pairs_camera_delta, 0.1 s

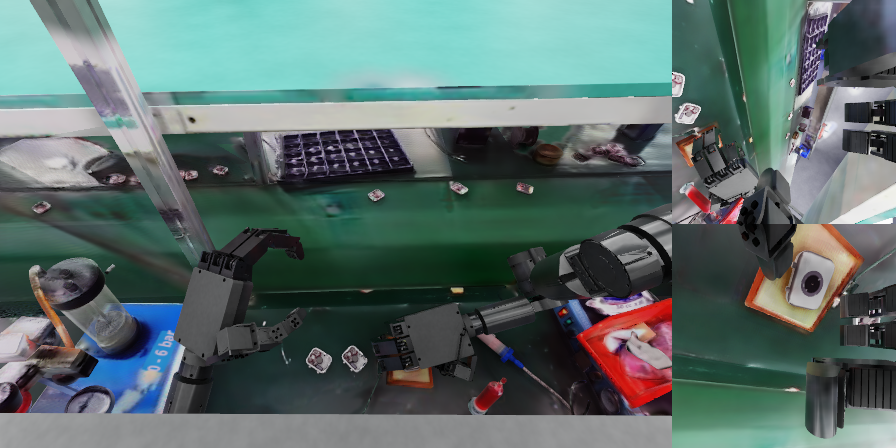R 161 272 695, -3 45 89, 97 24 -9, 64, tips -59 -55 143, -76 -128 142, -53 -148 141, -6 -90 64. L -72 94 497, 78 16 61, -13 -91 40, 74, tips -58 70 137, -72 152 129, -50 177 130, -11 105 32. Base. Camera 755, 0 -66 -75

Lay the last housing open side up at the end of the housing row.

R: position x=+0 y=+8 z=+8 rotation rx=+0.0 ry=+2.7 rz=+2.5 grip=+2 thumb thumb_x=+0 thumb_y=+0 thumb_z=+0 index index_x=+0 index_y=+0 index_z=+0 middle middle_x=+0 middle_y=+0 middle_z=+0 ring ring_x=+0 ring_y=+0 ring_z=+0 | L: position x=+0 y=+0 z=+0 grip=+3 thumb thumb_x=+0 thumb_y=+1 thumb_z=+0 index index_x=+0 index_y=+0 index_z=+0 middle middle_x=+0 middle_y=-1 middle_z=+0 ring ring_x=+0 ring_y=+0 ring_z=+0 | base forward=+0 left=+0 turn_left=+0.0
